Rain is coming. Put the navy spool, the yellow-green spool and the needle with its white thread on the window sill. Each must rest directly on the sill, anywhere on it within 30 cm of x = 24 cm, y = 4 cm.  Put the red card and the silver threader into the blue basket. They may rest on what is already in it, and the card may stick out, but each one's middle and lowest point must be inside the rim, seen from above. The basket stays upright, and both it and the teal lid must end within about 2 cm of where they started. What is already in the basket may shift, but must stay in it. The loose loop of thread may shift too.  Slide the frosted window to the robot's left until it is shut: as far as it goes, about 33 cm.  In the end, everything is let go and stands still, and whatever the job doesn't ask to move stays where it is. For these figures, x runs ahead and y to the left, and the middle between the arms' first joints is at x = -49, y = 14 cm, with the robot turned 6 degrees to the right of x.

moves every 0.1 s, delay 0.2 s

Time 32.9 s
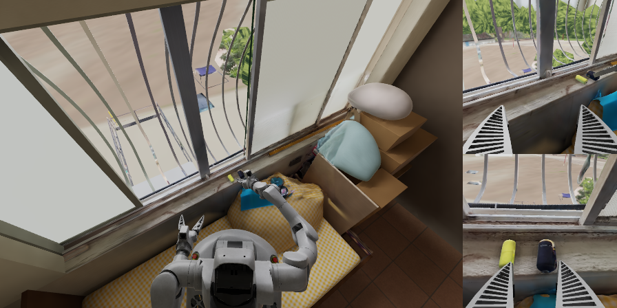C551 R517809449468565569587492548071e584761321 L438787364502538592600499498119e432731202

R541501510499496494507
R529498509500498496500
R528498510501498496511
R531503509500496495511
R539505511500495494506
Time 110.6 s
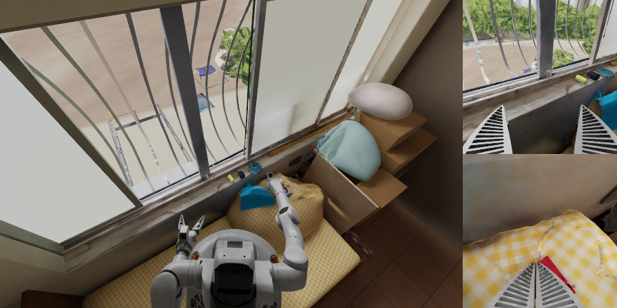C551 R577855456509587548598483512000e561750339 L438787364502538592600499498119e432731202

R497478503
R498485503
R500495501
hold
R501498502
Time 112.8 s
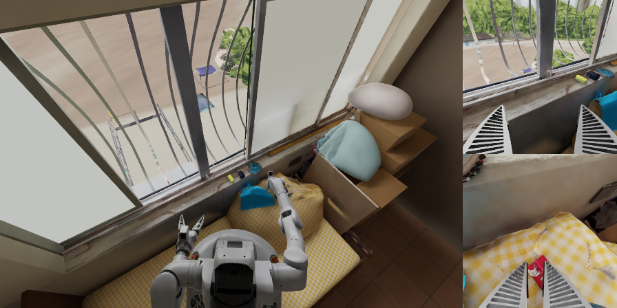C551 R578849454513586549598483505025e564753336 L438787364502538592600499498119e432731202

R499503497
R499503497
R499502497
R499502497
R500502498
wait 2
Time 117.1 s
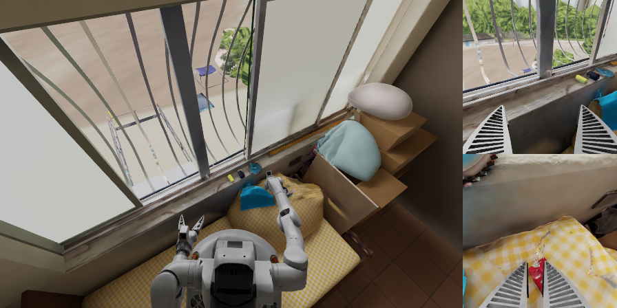C551 R577850457514585550597479508022e562752337 L438787364502538592600499498119e432731202

R500510504503505503495
R501509504503505502495
R499507503502503502495
R498505503501502502495
R499504503501501501495
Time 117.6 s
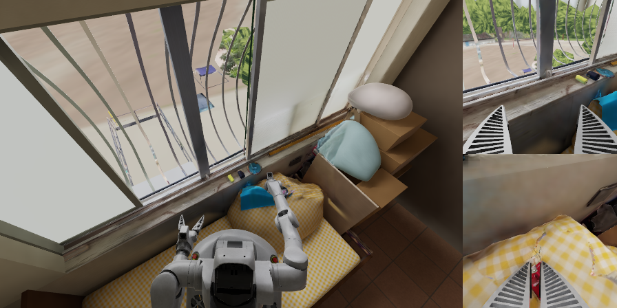C551 R579854459516583553598480500013e559752337 L438787364502538592600499498119e432731202

R497501505502500501495
R497503503501500501495
R498504502
R498503503
R497500504
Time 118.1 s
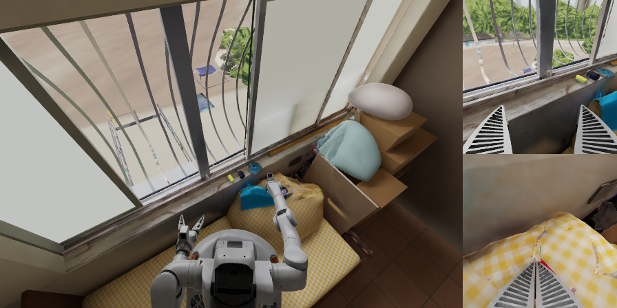C551 R579856459516583553598482499000e557751338 L438787364502538592600499498119e432731202

R497499503501500500508
R498499502
R498499502
R499502500
R500502499
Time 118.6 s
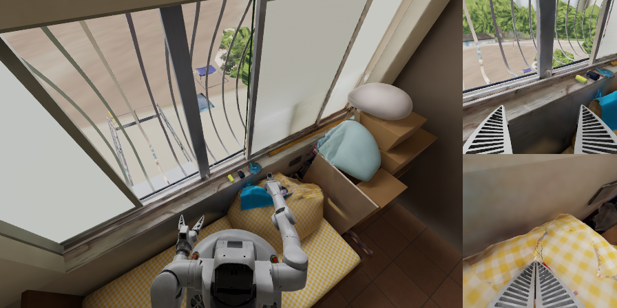C551 R578856460516583554598482499000e555749339 L438787364502538592600499498119e432731202

hold
hold
R501503497
R501503497
R500502498
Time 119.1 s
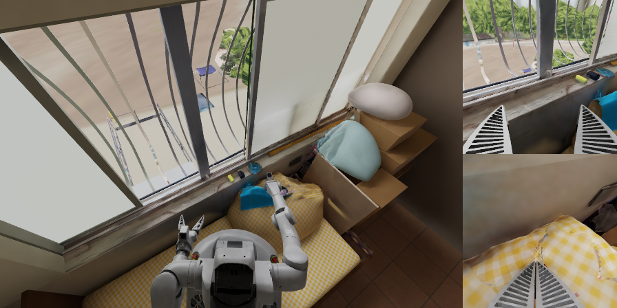C551 R578856460516582555598482499000e555749339 L438787364502538592600499498119e432731202

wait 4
R499500500
R500501500
R500501498499499500500
R501499495498499500500
R502499492497499500500
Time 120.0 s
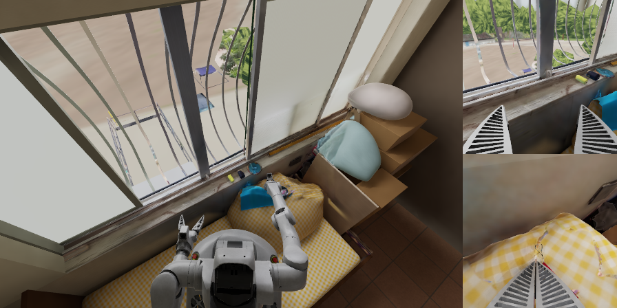C551 R578857460516583554598482499000e556750339 L438787364502538592600499498119e432731202

R503500492497499500500
R504500492497499500500
R502499493497499500500
R502500492497499500500
R501499493497499501500
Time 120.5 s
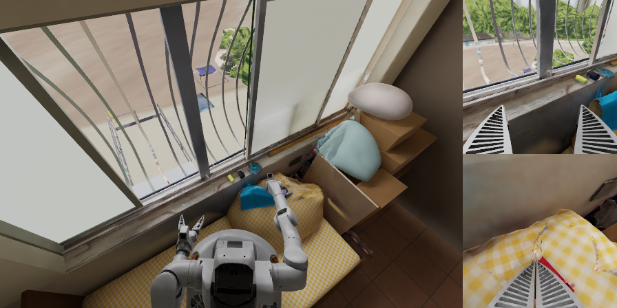C551 R578856457515585551598482501000e558751338 L438787364502538592600499498119e432731202

R501495496499499500514
R501490500500500499507
R501489502500500497522
R500488503501499496519
R499489505501499498512
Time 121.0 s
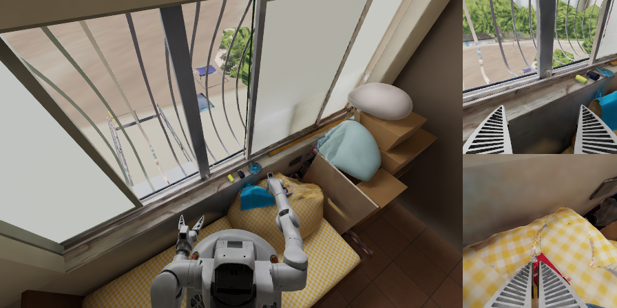C551 R579854454515586548598481503011e561752337 L438787364502538592600499498119e432731202

R501497501
hold
R500498502
R500498502
R501498502
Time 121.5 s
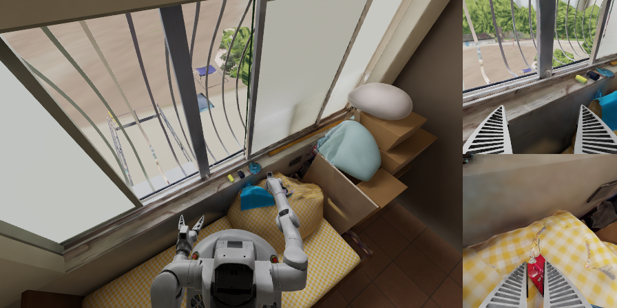C551 R579851455517586548598479504026e561752337 L438787364502538592600499498119e432731202

R500498502
R500498501
R501499501
hold
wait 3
R499503506503502500495
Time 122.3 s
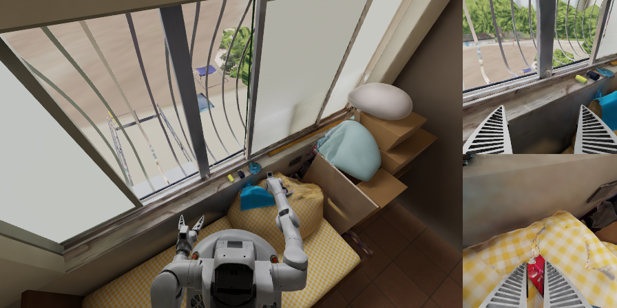C551 R579851455517586548598479504026e561752337 L438787364502538592600499498119e432731202

R498506511506505501495
R496509512507506502495
R496513509506505503495
R497511506504503502495
R498509504502501500495
R496504507504501500495
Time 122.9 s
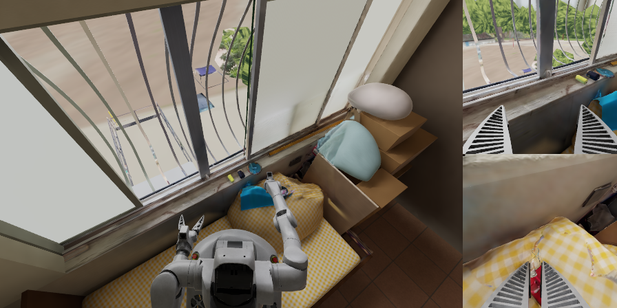C551 R579853460519581555598481495017e557752337 L438787364502538592600499498119e432731202

R495500509506501500495
R497504505505501499495
R499508500503501500495
R499507498503501500495
R500508497
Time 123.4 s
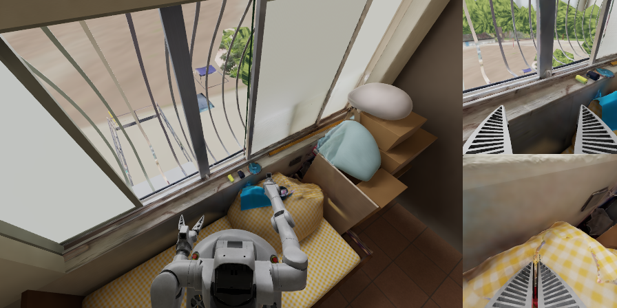C551 R578855464521577560598481491003e554753336 L438787364502538592600499498119e432731202

R500507497
R499504498
R498501496498499500508
R499501493495499500500
R501502490493499501500
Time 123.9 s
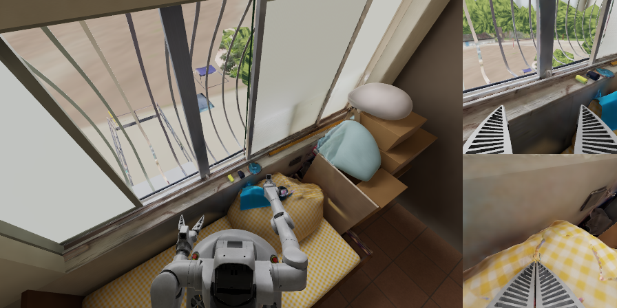C551 R578856463521576562598481490000e554754335 L438787364502538592600499498119e432731202

R500501490493498501500
R501501490494498500500
R501500490494498500500
R501500490494498500500
R501500491495499500500
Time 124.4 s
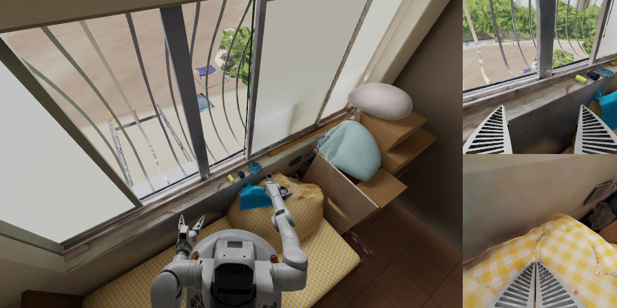C551 R579856460519581555598481494000e555751338 L438787364502538592600499498119e432731202

R501501494497499500500
R500502496
R500497498499500500514
R499492498499500500506
R500491493497496498522
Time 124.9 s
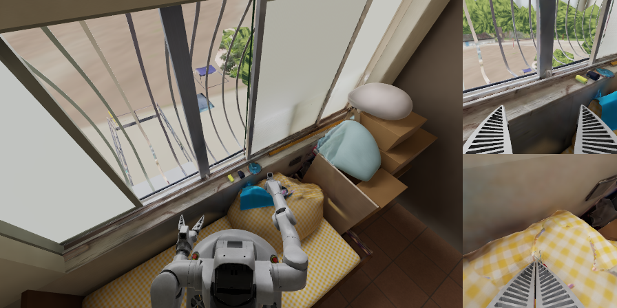C551 R579855458518584551598481497002e556750339 L438787364502538592600499498119e432731202

R501493488495493496520
R501499489496495497513
R501503494
R500505495
R500504496
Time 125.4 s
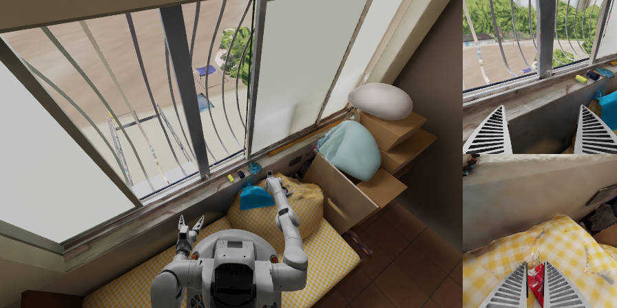C551 R579850457517585550598479503026e560751338 L438787364502538592600499498119e432731202

R499503497
R500503496
R500503497
R500503498
hold
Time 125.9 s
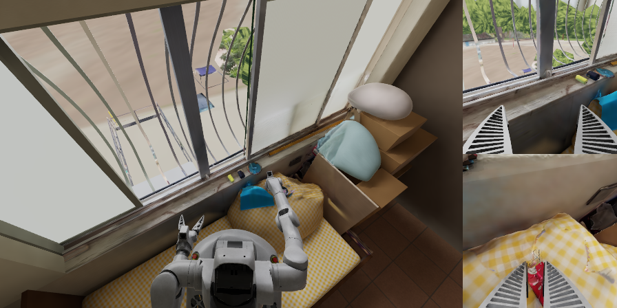C551 R579851456517585549598478504026e560751338 L438787364502538592600499498119e432731202

R499499501
R500499501
R500500500
hold
hold
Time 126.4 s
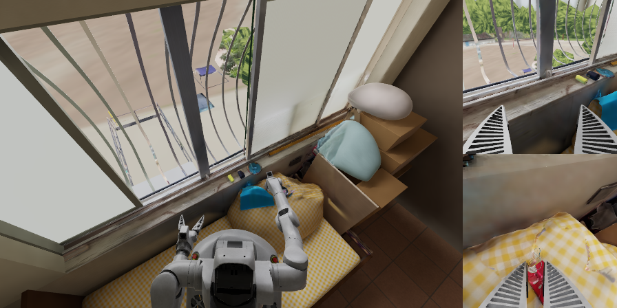C551 R579851456517586549597478504026e560751337 L438787364502538592600499498119e432731202

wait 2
R501504506505505502506
R502508512509510503506
R499511509508508502505
R497510505505505502500
R498507503502503502500
R499506502
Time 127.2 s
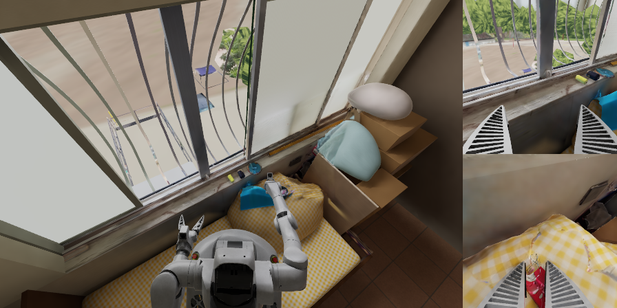C551 R580853459521581554598479494031e558754335 L438787364502538592600499498119e432731202

R498501505
R499502504
R499501502500499499495
R498501500500499500495
R499500500500500500495
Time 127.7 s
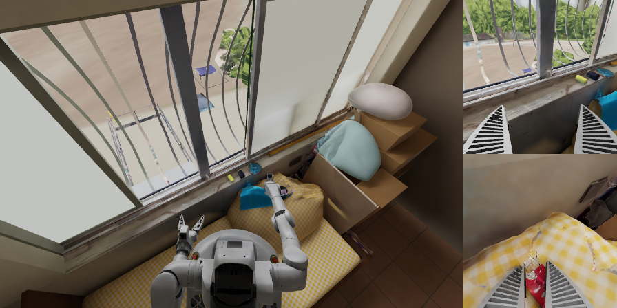C551 R580857459521581555598481490032e555752337 L438787364502538592600499498119e432731202

R500501499500500500495
R499501499500500500495
hold
hold
hold
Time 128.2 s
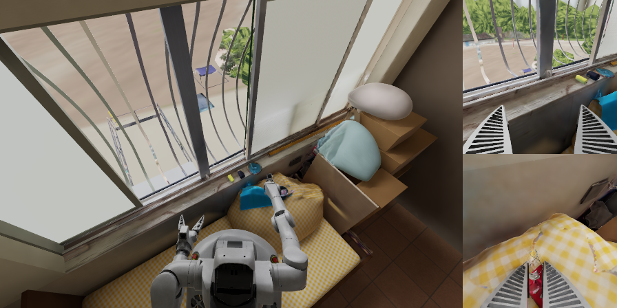C551 R580857460521580556598481491022e555752337 L438787364502538592600499498119e432731202

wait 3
R500496500
R500493500
R500489500
R500487499
R498483498
R497481498
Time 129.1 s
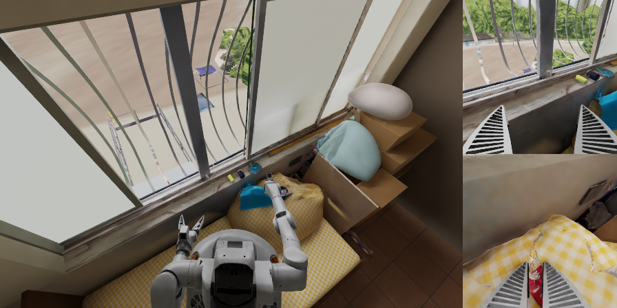C551 R579853460521580556598481491022e557754335 L438787364502538592600499498119e432731202

R498488499
R500496499
hold
hold
hold
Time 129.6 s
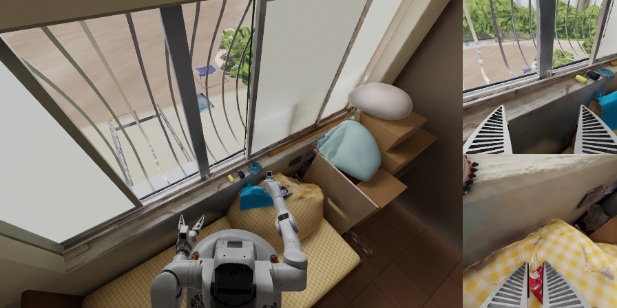C551 R578848459521580555598481491022e560756333 L438787364502538592600499498119e432731202

R501499501
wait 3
R502507501
R502513501499501500500
R500509503
R498503506501500500505
R499504505501499500505
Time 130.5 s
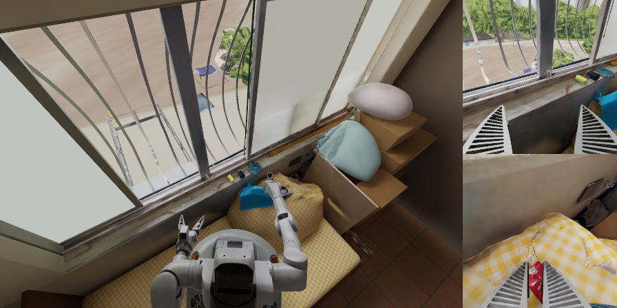C551 R579853457522582554598481490022e559756334 L438787364502538592600499498119e432731202

R499504504
R499502504
R498501504
R498500504
R498500505
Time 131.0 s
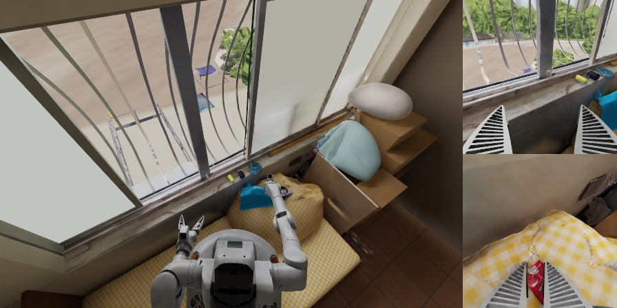C551 R580856457521582554598481490026e557754336 L438787364502538592600499498119e432731202

R498500505e492492506
R498501504
R496503502
R496502501
R497501500
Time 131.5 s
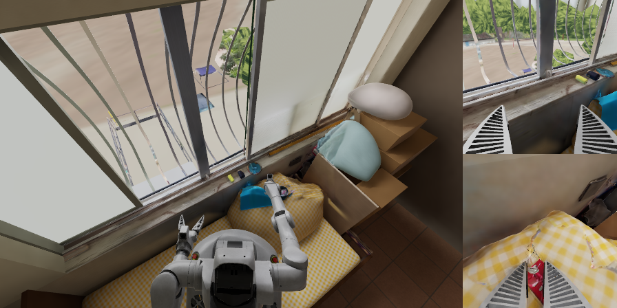C551 R580857459522581554598481490026e554752337 L438787364502538592600499498119e432731202

R497501500
R497502499
R498501500
R498501500
R498501499
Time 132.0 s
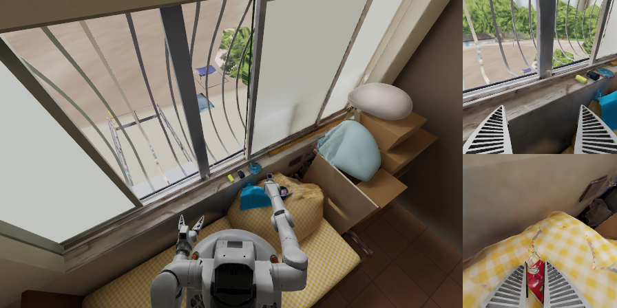C551 R580857459522581555598481490026e554751338 L438787364502538592600499498119e432731202

R498501499
R499502499
Re499497502
hold
hold
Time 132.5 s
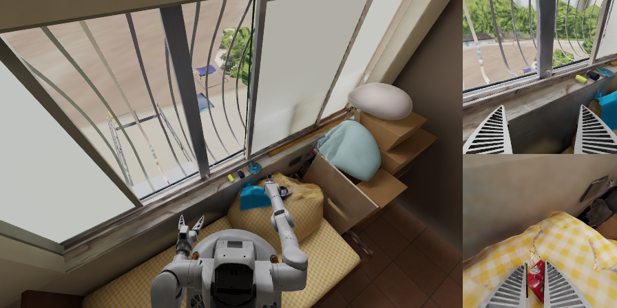C551 R579857459521581555598481490026e553751338 L438787364502538592600499498119e432731202

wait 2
R500499500
R500498500499501500500
R499499501e497496503
R499499503502501500500
R501498505503501501500e499505496
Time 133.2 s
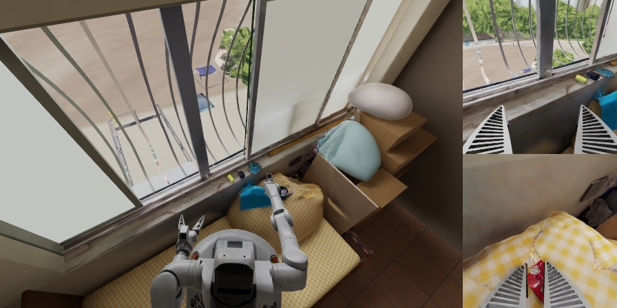C551 R579857459522581554597480490026e553750338 L438787364502538592600499498119e432731202

R500501503503501500500e493503497
R491507497
R495504499
R498501501
R498500501
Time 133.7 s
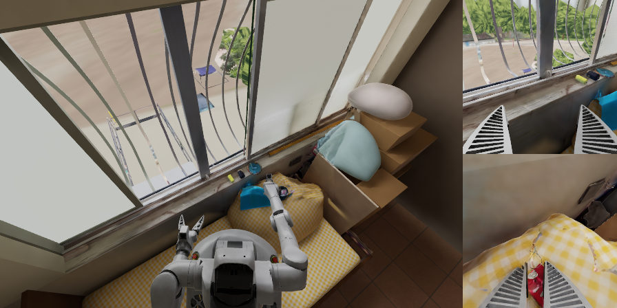C551 R580857460523579556597480488026e552750338 L438787364502538592600499498119e432731202

R498500501
R497500501
R497500500e502504497
R498500500e502505497
R498500500
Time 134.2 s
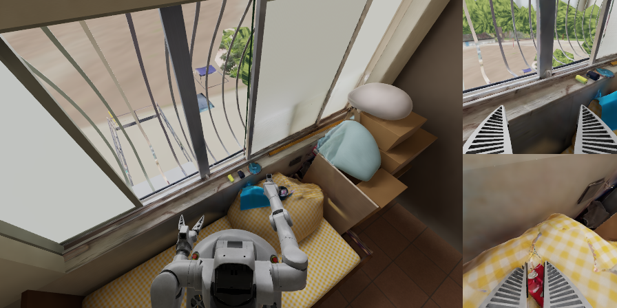C551 R580857460523579556597480488026e551750338 L438787364502538592600499498119e432731202

R498500500
R498500500
R498500500
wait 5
R499501499
R500501497499499500500
R501500495497499501500
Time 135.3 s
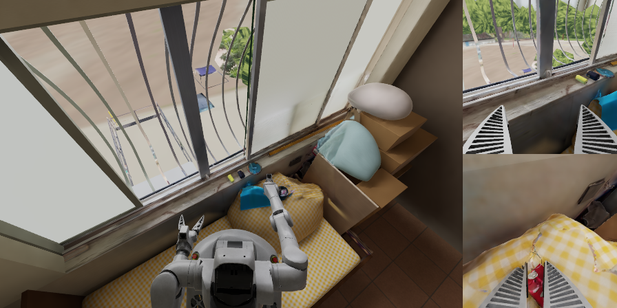C551 R580857461523579557597480488026e552750338 L438787364502538592600499498119e432731202

R502500494496499501500
R503500493495499501500
R504500494495499500500
R504499496497499499500
R504499498e501499501
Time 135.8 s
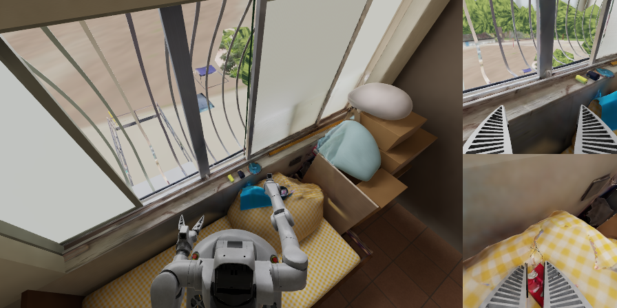C551 R579857459521582554598482490026e553750339 L438787364502538592600499498119e432731202

R505498498
R504497498
R505496498
R505495498
R505497499
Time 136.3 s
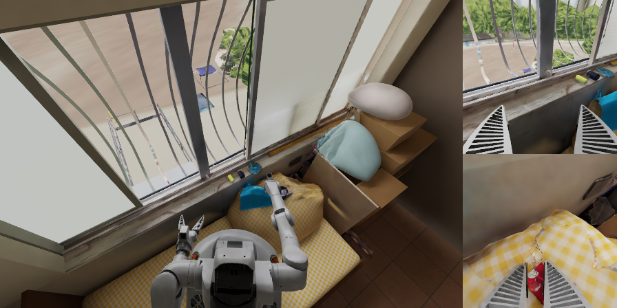C551 R579856458520583552598482492026e554749339 L438787364502538592600499498119e432731202

R506499499
R505499500
R505499500
R505499500
R505499500
R504499500
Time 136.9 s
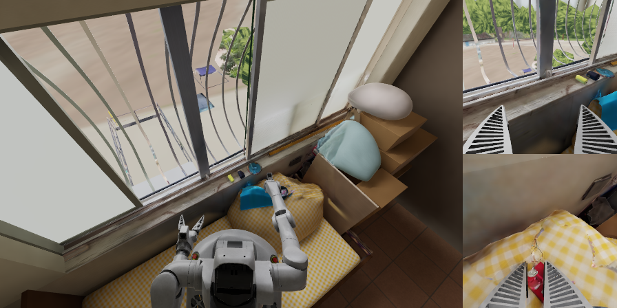C551 R579855457520583552598481492026e555751338 L438787364502538592600499498119e432731202

R502500500
hold
hold
hold
hold
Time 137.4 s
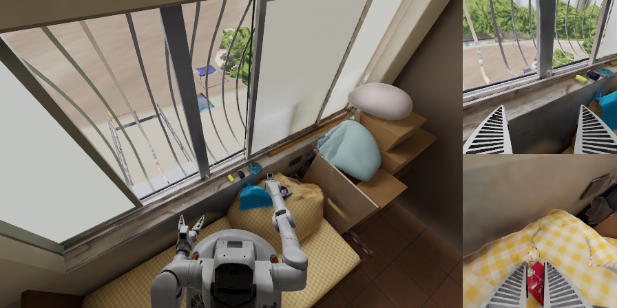C551 R580855457521583552598481492026e555751338 L438787364502538592600499498119e432731202

R497499502
R494500503
R493498505502499500500
R494498505e500503498
R497502501
R499504500
R498502503
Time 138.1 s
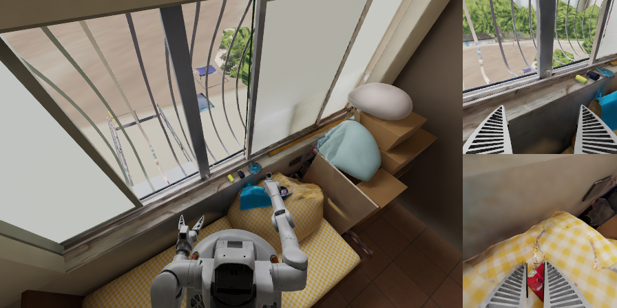C551 R578855458520583552598481492026e554751338 L438787364502538592600499498119e432731202

R498501503
R497501502
R497501502
R496501502
R496501501
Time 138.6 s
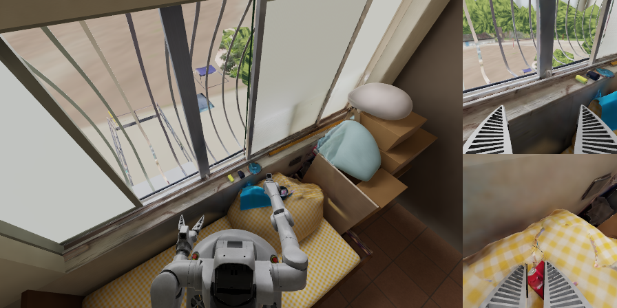C551 R578857458521582553598481491026e553750339 L438787364502538592600499498119e432731202

R496500500e501503498
R496500500
R496501500
R496501500
R497501500
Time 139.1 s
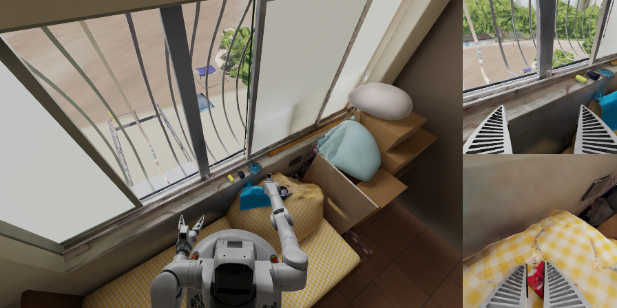C551 R578857458521582553598480492026e553749339 L438787364502538592600499498119e432731202

R497501500
R497501500
R497500500
R497500500
R497501500
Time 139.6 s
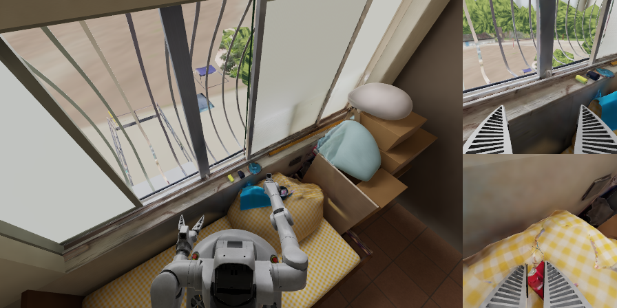C551 R578857458521582553598481491026e552749339 L438787364502538592600499498119e432731202

R497501500
R498501500e501502499
R499501500
R501501500
R502499497
R504498496498499501500
